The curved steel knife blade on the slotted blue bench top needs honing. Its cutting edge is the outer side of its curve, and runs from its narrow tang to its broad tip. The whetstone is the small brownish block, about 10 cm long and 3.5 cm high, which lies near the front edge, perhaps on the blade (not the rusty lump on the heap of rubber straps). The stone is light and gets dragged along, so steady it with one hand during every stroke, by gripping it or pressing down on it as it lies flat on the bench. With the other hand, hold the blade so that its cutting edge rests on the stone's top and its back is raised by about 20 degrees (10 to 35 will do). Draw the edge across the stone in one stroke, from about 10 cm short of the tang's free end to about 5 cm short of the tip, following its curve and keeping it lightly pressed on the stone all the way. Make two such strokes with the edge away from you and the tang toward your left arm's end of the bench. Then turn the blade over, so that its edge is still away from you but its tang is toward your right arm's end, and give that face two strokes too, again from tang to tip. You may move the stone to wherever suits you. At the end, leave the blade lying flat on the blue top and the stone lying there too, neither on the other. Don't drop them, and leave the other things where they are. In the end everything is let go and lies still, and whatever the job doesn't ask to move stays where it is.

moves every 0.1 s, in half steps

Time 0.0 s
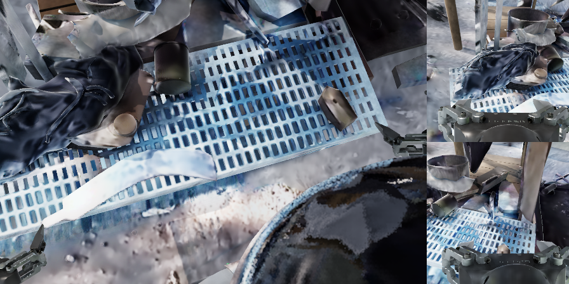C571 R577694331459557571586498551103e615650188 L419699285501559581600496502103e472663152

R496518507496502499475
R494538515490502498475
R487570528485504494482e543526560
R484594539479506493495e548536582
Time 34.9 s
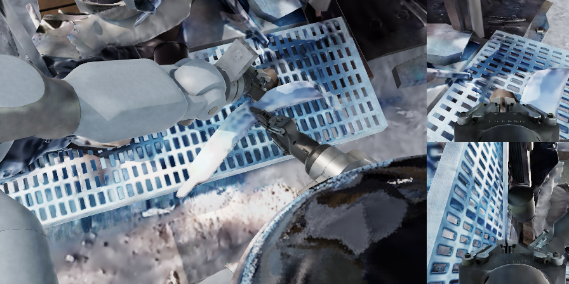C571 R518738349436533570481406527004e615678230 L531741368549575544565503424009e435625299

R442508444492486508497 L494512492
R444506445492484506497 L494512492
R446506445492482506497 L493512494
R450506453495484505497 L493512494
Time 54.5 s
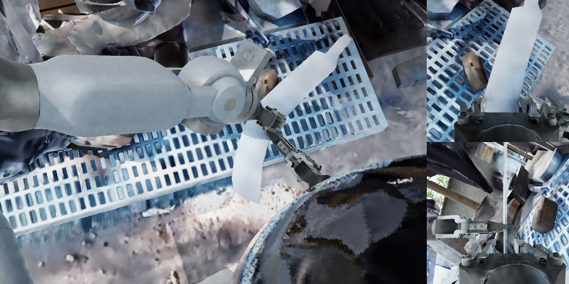C571 R529725330438503578535590525030e622668217 L528725339537590523577484438061e427608297

R588490435 L488504499499506506490
R601482441 L474508498498514510490
R601476457e540428463 L445516497497526520490
R595478468e532436469 L425524496495534528490
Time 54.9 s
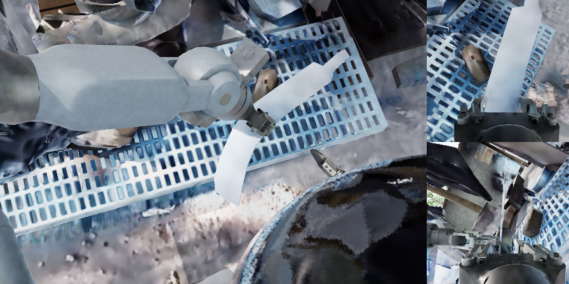C571 R549721320438503578535590525030e631655210 L521728337531594516568489427061e430604298

R571482481 L412528497494540533490
R547490487 L404532497495544536490e553442517
R520494493 L402538496495544536490e566448518
R507498498 L400544496495544536490
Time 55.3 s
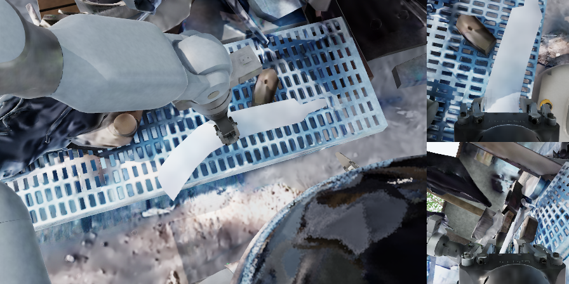C571 R557719318438503579536590524030e634649208 L503735335511599504541499409061e439595301

L412552497495536530490
L426556498496528526490
L454548501498516516490
L477538501498506508490
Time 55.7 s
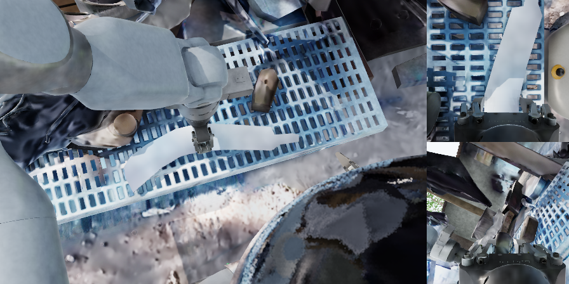C571 R557719318438503578536590524030e634648208 L492745334498600501524502403061e446598304

L487528501
L492522500
L494512500
L493506502
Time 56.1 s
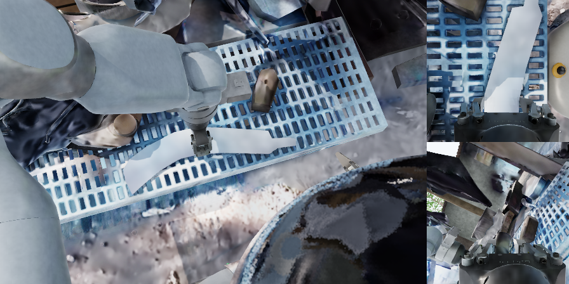C571 R557719318438503578536590524030e634648208 L492748334497600501524501403061e446601304

L493502502
L494502500
L494502499
L494502499
L496502499
L496502499
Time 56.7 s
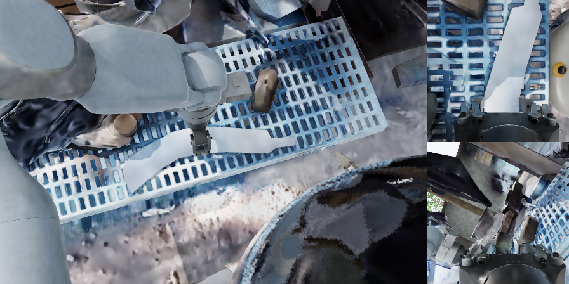C571 R557719318438503578536590524030e634648208 L491748334496600501524502403061e446601304

hold
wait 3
L500500502500500500523
L500500500500500500523
L500500500500500500518
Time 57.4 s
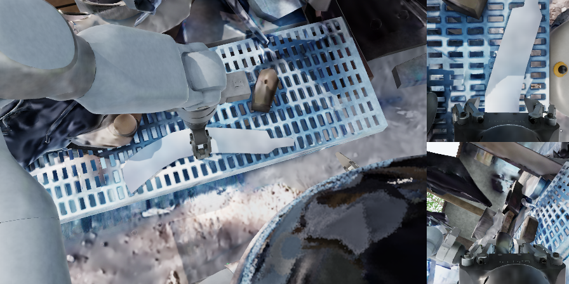C571 R557719318438503578536590524030e634648208 L491748335496600501524502403079e446601304

L500500498500500500506
hold
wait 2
L500482498
L500464498
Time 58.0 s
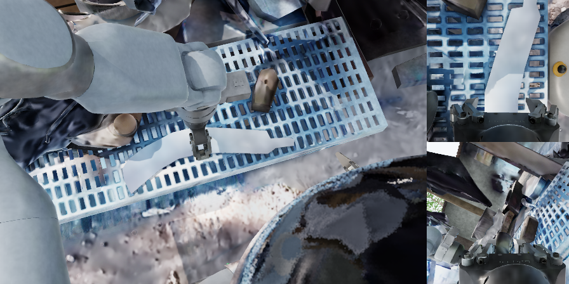C571 R557719318438503578536590524030e634648208 L491746334496600501524502403082e445599303

L494432490
L487410476
L476406457
L467416440e472402464
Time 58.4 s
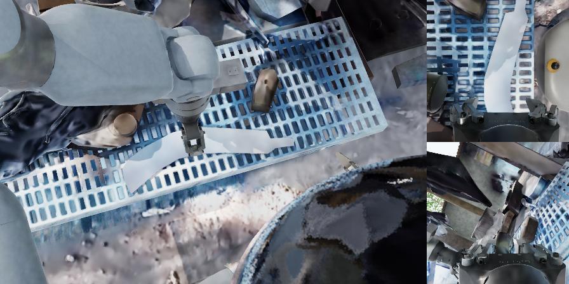C571 R557719318438503578536590524030e634648208 L487729329496600501525502403082e440585299

L471444443e491418471
L478462464
L489484479
L496496493
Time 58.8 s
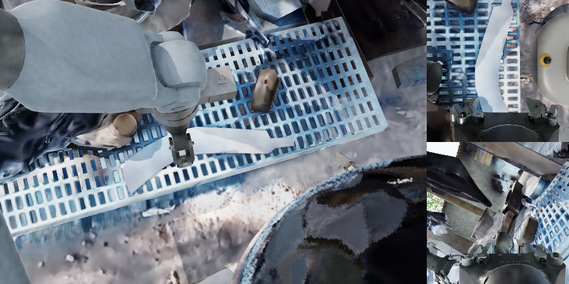C571 R557719318438503578536590524030e634648208 L484722323496600501524502403082e438575295

hold
hold
hold
hold
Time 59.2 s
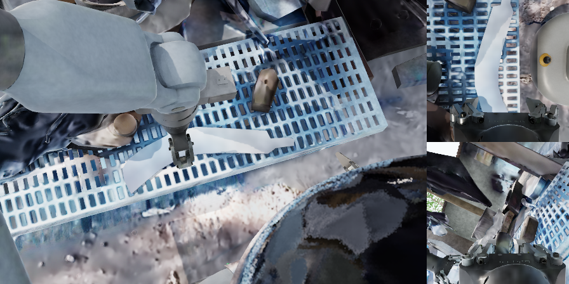C571 R557719318438503578536590524030e634648208 L483722323496600501524502403082e438575295

hold
hold
hold
hold
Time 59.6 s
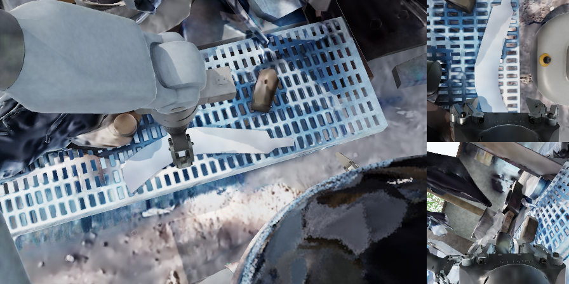C571 R557719318438503578536590524030e634648208 L483722323496600501524502403082e438575295

hold
hold
hold
hold
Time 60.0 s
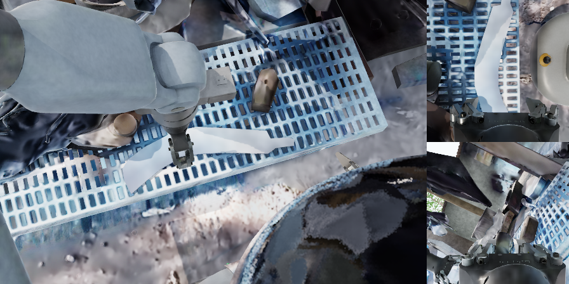C571 R557719318438503578536590524030e634648208 L483722323496600501524502403082e438575295

done
